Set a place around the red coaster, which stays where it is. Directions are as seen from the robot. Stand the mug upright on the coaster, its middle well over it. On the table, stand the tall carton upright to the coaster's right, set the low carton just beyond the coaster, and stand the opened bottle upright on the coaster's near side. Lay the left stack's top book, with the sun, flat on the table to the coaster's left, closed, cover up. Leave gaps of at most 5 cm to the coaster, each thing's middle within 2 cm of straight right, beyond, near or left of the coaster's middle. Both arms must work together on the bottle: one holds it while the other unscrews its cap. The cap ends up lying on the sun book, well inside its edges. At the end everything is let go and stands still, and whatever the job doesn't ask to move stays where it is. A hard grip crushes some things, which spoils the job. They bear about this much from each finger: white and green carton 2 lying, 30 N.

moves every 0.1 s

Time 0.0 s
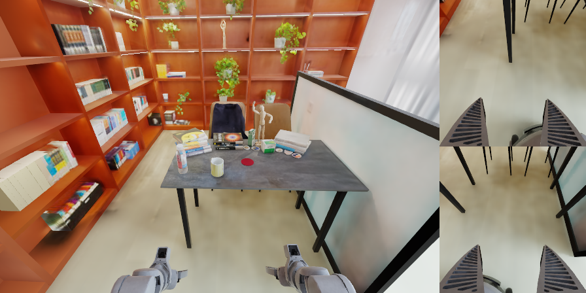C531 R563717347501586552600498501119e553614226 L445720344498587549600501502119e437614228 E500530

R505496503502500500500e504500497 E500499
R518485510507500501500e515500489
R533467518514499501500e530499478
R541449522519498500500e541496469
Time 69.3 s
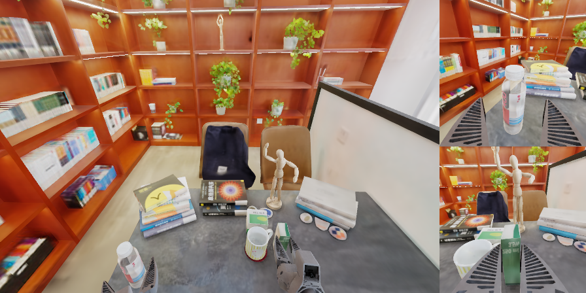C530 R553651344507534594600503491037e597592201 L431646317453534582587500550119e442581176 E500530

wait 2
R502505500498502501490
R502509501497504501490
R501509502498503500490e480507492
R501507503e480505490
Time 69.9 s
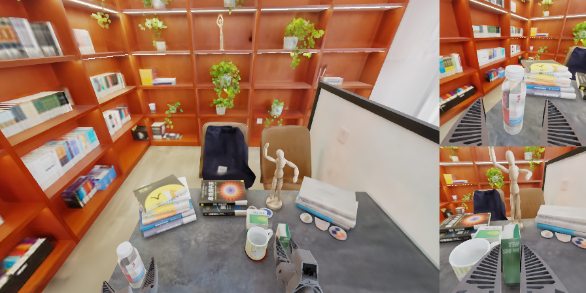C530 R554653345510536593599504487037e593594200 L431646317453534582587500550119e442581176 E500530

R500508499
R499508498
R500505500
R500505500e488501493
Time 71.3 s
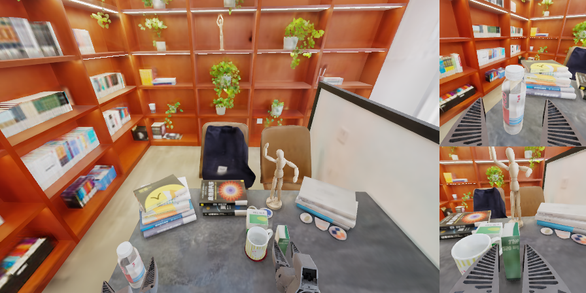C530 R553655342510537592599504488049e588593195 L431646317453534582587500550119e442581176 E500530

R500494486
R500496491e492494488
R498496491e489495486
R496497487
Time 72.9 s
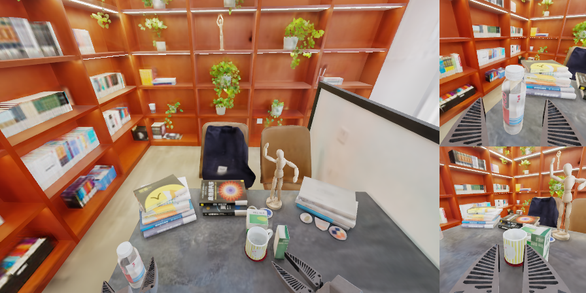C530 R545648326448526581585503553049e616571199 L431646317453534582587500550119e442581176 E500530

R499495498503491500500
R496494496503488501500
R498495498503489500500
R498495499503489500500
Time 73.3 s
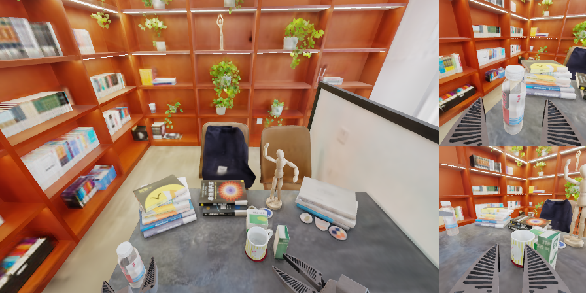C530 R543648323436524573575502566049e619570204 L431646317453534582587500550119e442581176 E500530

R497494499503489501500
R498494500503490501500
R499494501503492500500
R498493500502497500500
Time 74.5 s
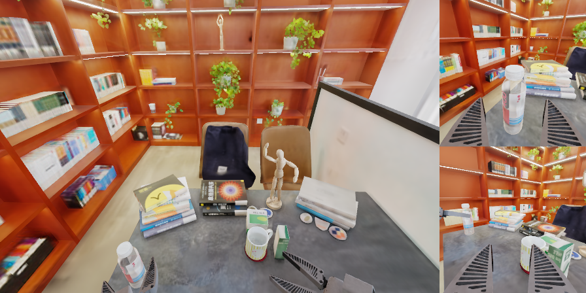C530 R540643319426521564566500575076e622568208 L431646317453534582587500550119e442581176 E500530

R500498501
hold
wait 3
L498501501503505502491
L497502501506510503491
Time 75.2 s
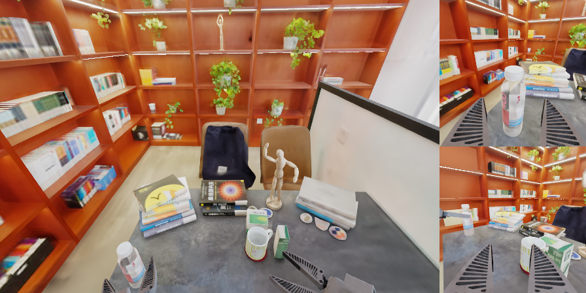C530 R540643319426520565566500575076e622568208 L431646318457531585589500546112e439580176 E500530

L497503500507512503487
L498503500507513503491
L498502500507513503500
L498502501507512503500
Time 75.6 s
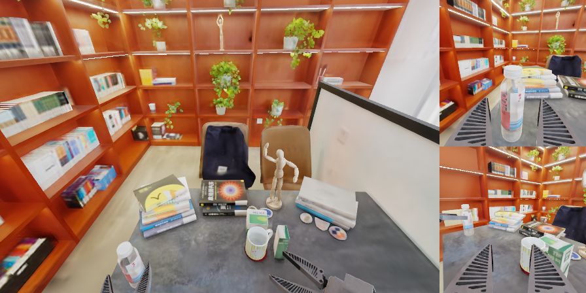C530 R540643319426520565566500575076e622568208 L430647318472520594596500529100e428579178 E500530

L495503505504507502500
L492504508
L494502511
L496502513
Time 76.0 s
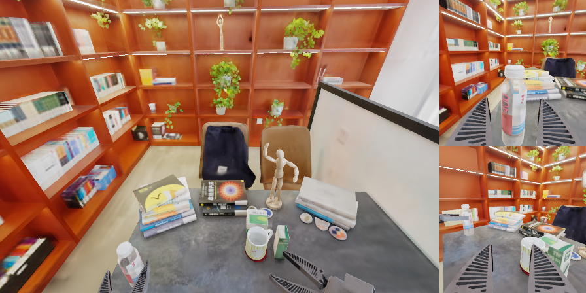C530 R540643319426520565566500575076e622568208 L428648321475518595597500525100e424580181 E500530

L496503513
L496503512
L497503510
L497503509
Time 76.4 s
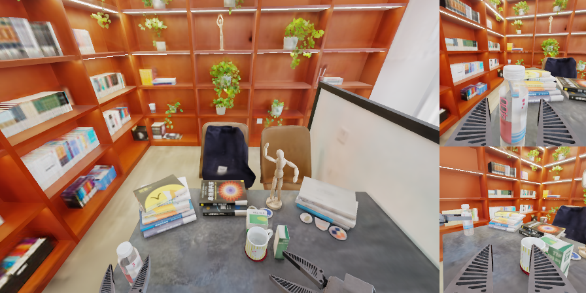C530 R540643319426520565566500575076e622568208 L427649325475518595597500525100e423583183 E500530

L497502508
L497502508
L497502506
L498502505
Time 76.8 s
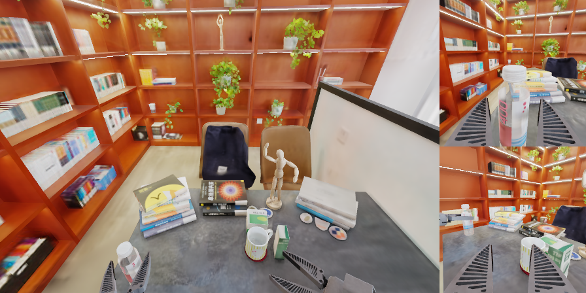C530 R540643319426520565566500575076e622568208 L426650328475518595597500525100e423584185 E500530

L498502505
L498502503500500500491
L498501501500500500491
L499500500500500500483
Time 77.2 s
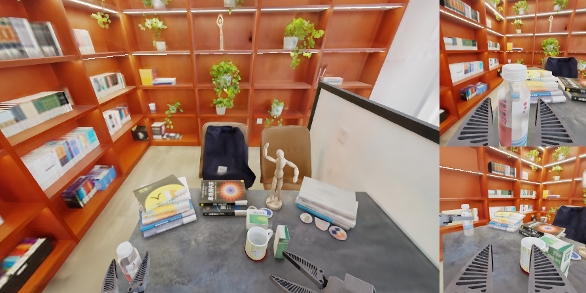C530 R540643319426520565566500575076e622568208 L426650329475518595597500525087e423585186 E500530

L499499500500500500483
L499499501500500500483
L499500500500500500483
L500501500500500500483
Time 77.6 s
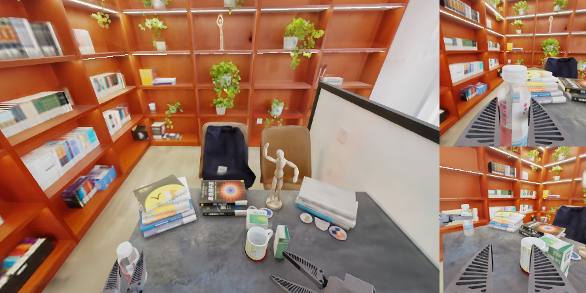C530 R540643319426520565566500575076e622568208 L425650329475518595597500525058e423585186 E500530

L500501500500500500483
L500501500500500500483
L500501500500500500483
L500500500500500500491
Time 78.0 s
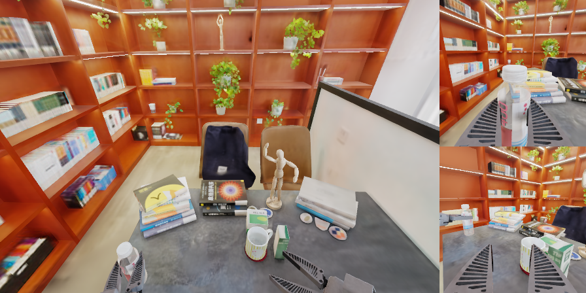C530 R540643319426520565566500575076e622568208 L425650329475517595597500525054e423585185 E500530

L500500500500500500491
L500494500500500500491
L500488500
L499484500
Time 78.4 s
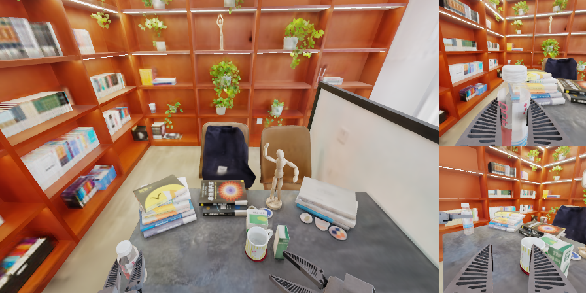C530 R540643319426520565566500575076e622568208 L426647329476518595597500525054e422583185 E500530

L499489499
L499495499
L499498500
L499498500
L499498500
L499498501
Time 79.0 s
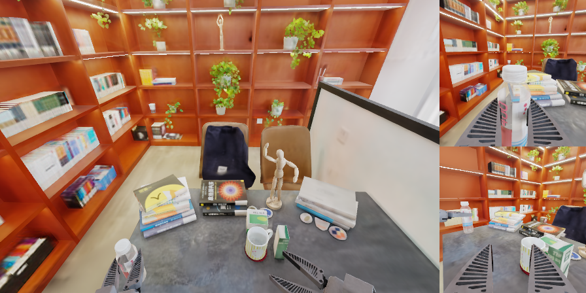C530 R540643319426520565566500575076e622568208 L425645329476518595597500525054e422582184 E500530

L500498501
hold
hold
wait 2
L508499505500502500490e499502502
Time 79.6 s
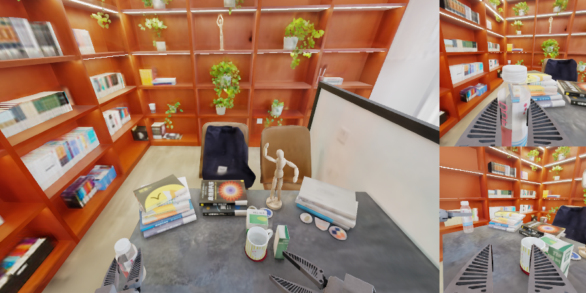C530 R540643319426520565566500575076e622568208 L426645329476518595597500525054e421583184 E500530

L529498518501508498490e494507510
L560495533504518496490e487514522
L584490542505526495490e481518533
L602485541506532495490e477520543
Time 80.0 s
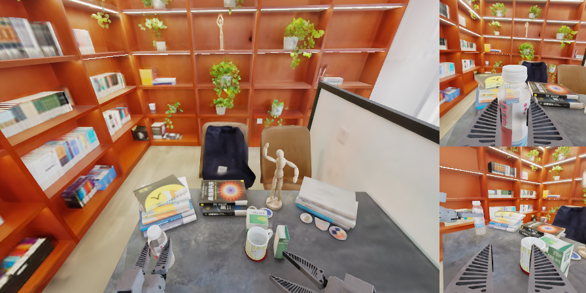C530 R540643319426520565566500575076e622568208 L453643342505514599600493496054e416587194 E500530

L614483533506536497490e474519552
L616484518506539499490e472515558
L609487502505541501490e471509562
L593493487504540504490e472502562
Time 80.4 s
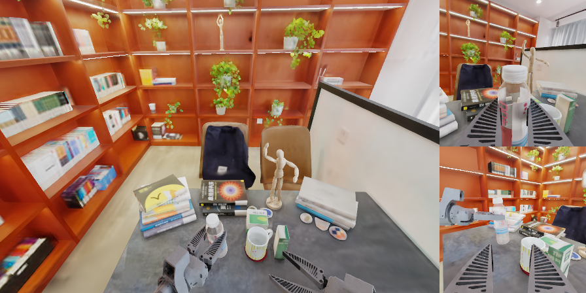C530 R540643319426520565566500575076e622568208 L501638345558508581581493442054e406592216 E500530

L573500475503538506490e474496560
L552507469502534507490e476491555
L532512469501529508490e480487548
L516513473500523508490e484486539
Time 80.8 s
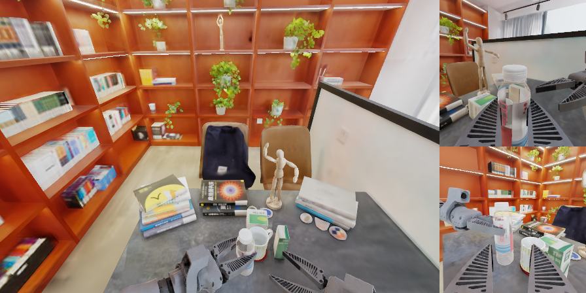C530 R540643319426520565566500575076e622568208 L522641330588514546546499411054e397589236 E500530

L505511480499517506490e488488528
L500508489499510504490e493492517
L499504497500504502490e497497508
hold
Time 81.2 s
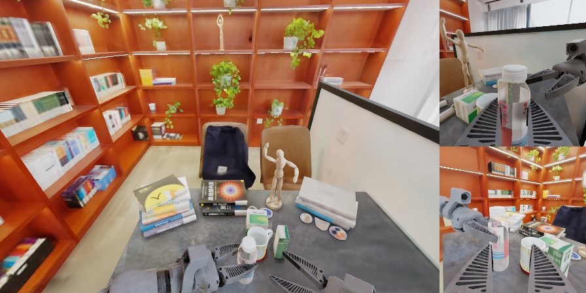C530 R540643319426520565566500575076e622568208 L522644327592518535535501406054e394586242 E500530

hold
hold
hold
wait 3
L506501502
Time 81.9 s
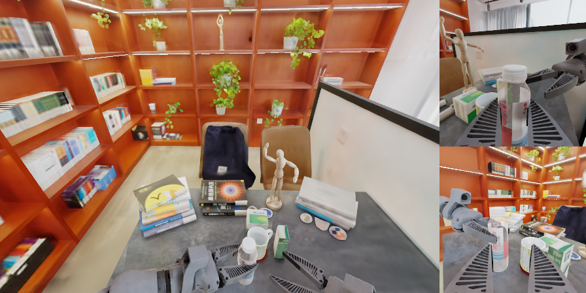C530 R540643319426520565566500575076e622568208 L523644326592518534535500406054e395587243 E500530

L511502504
L513504506
L513505507
L513505507
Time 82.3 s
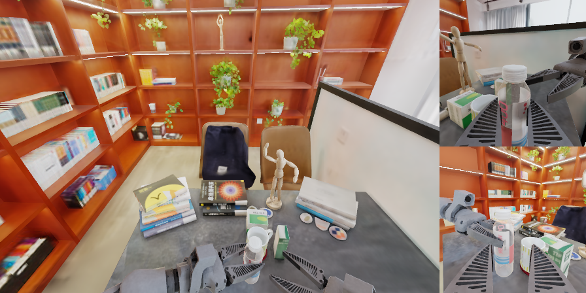C530 R540643319426520565566500575076e622568208 L528646328592518534534500406054e398590244 E500530

L513504507
L513504508
L510504507
L506504505
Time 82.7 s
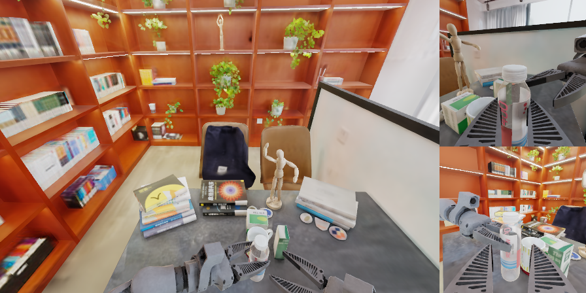C530 R540643319426520565566500575076e622568208 L533647330592518534534500406053e401593246 E500530

L504505503
L502506502
L500506501
L500504501
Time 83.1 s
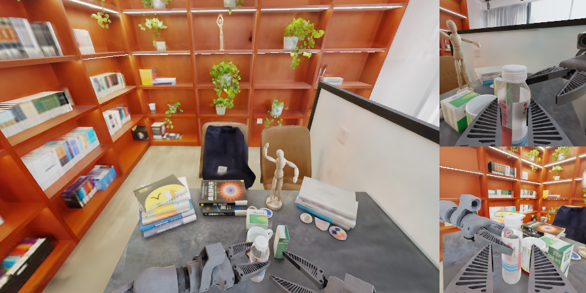C530 R540643319426520565566500575076e622568208 L533649330592518534535500406053e402594247 E500530

L501502500
L501501500500500500515
L501500500500500500515
L501500500501500500510
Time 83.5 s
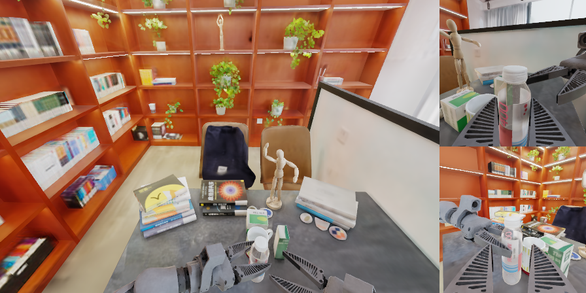C530 R540643319426520565566500575076e622568208 L533649331592518534535500406066e402594247 E500530

hold
hold
hold
hold
L494499498
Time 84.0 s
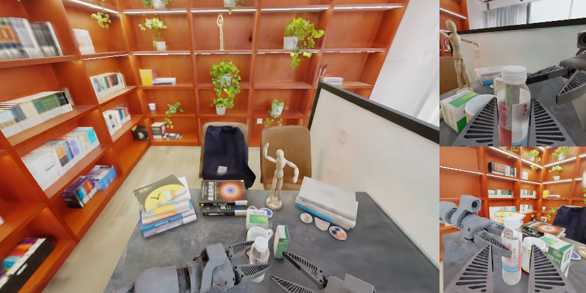C530 R540643319426520565566500575076e622568208 L533649330592518534535501406066e402594247 E500530

L489497496
L486495495
L486495495
L489496496
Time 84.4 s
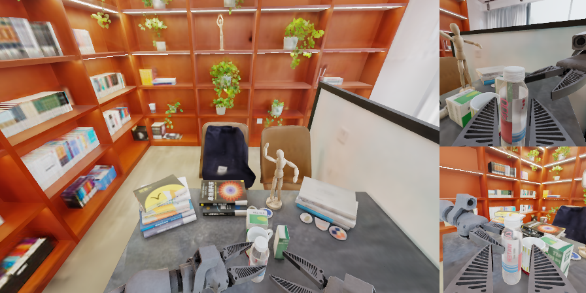C530 R540643319426520565566500575076e622568208 L528648329592518535535501406066e399591245 E500530

L489496496
L487495495
L486495494
L486495494
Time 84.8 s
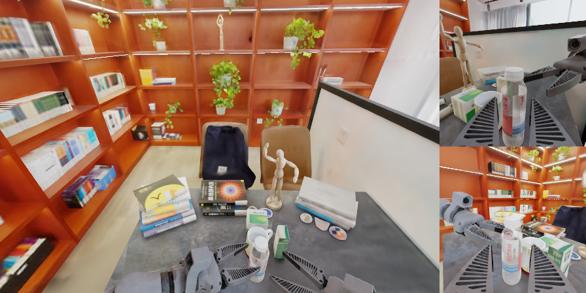C530 R540643319426520565566500575076e622568208 L523647327592518535535501406066e396588243 E500530

L489496495
L491493496
L491489497
L492491497
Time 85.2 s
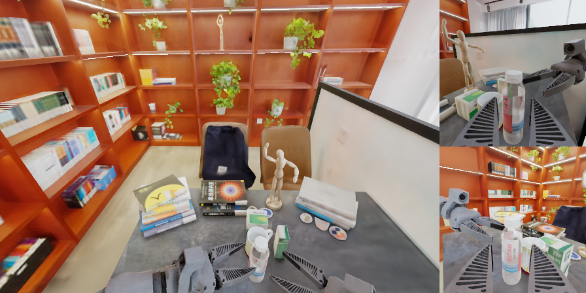C530 R540643319426520565566500575076e622568208 L520644325592518534535501406066e393585242 E500530

L495490498
L497487500
L497486500
L497487499
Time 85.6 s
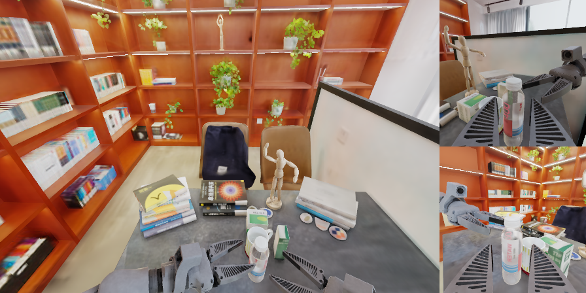C530 R540643319426520565566500575076e622568208 L519638325592518534535501406066e390581241 E500530

L498487499
L498487499
L497487499
L497487499
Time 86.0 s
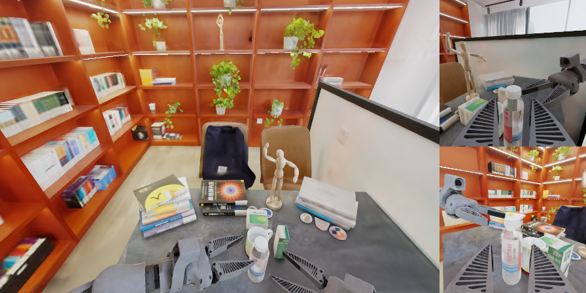C530 R540643319426520565566500575076e622568208 L518632325592517534535501406066e387577241 E500530

L498487499
L498487499
L497487499
L497487499
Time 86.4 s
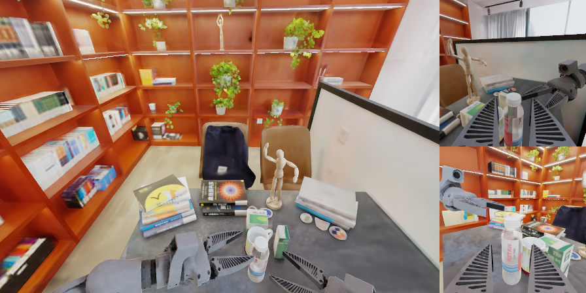C530 R540643319426520565566500575076e622568208 L517626324592517535535501406066e385573241 E500530

L498487499
L498488499
L499494499
hold
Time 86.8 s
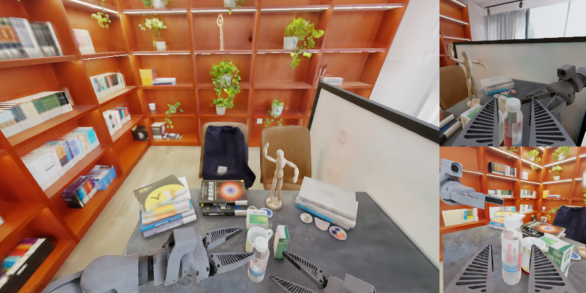C530 R540643319426520565566500575076e622568208 L517622324592518534535501406066e383569241 E500530

hold
hold
L496503508499498501500e500500501
L486510528498494503500e501502504
L471520555498488506500e502504508
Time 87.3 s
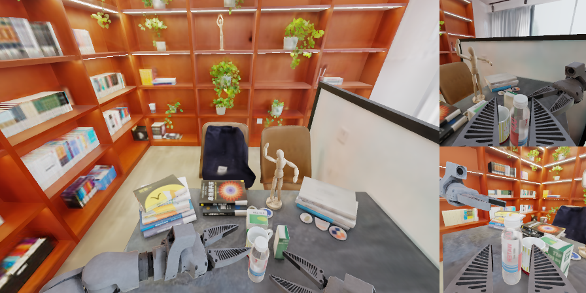C530 R540643319426520565566500575076e622568208 L513626332589521540541500409066e384570242 E500530

L453527580497482508500e503506513
L436530598496478510500e504507518
L419528609495474511500e505507522
L403523613494470510500e506506526
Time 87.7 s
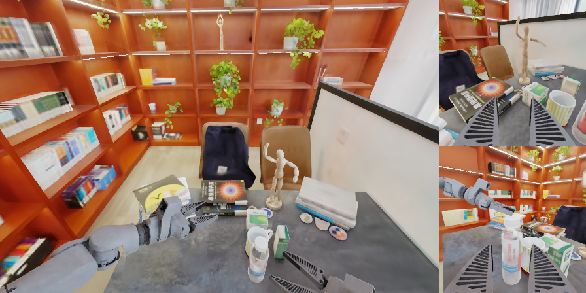C530 R540643319426520565566500575076e622568208 L484639371567537564569502428066e385572249 E500530

L392517608493469509500e507505529
L387510598491469508500e508503532
L388504583490469507500e509501535
L394499566490470505500e509498536
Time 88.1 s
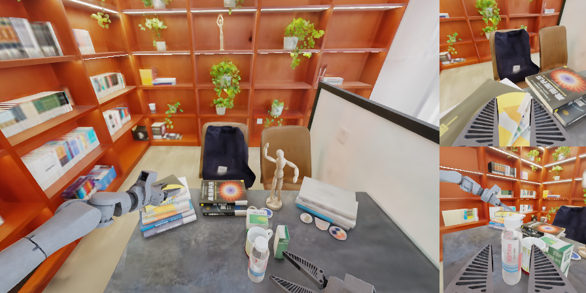C530 R540643319426520565566500575076e622568208 L437646408528554579594503465066e389573262 E500530

L406495548489473503500e509494536
L421492533488477501500e509491536
L438490521488480499500e509489534
L454490512489484498500e509488531
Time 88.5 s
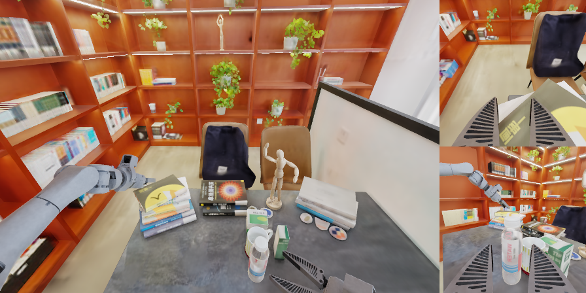C530 R540643319426520565566500575076e622568208 L406645418501568573600502497066e392570275 E500530

L469489505490488498500e508488526
L480490502492492498500e506489522
L489491501494495499500e505491516
L495493500496497499500e503494510
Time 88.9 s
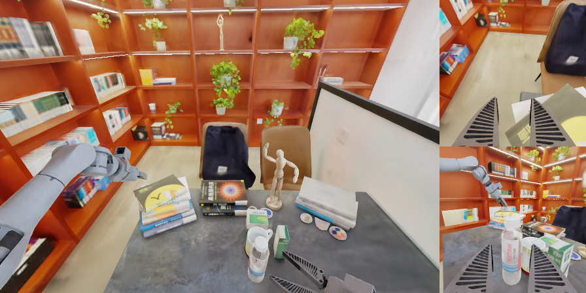C530 R540643319426520565566500575076e622568208 L398643418495576564600501507066e394566283 E500530

L500495501e501497504
L500498501
hold
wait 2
L501500500500500500491
